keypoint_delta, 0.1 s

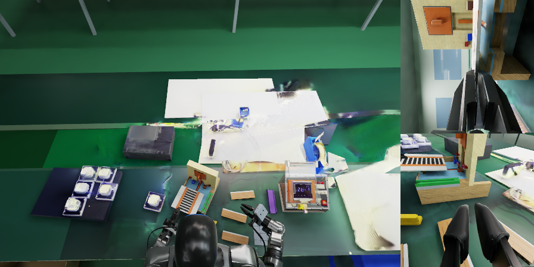R 182 1052 329, -77 18 61, 61 -5 79, 8. L -110 1090 328, 39 5 92, -2 100 -4, 3. Camera 1178, -1 82 57, 100 1 0

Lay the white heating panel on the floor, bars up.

R500500500497501497503500504 L509499508503494499503503498
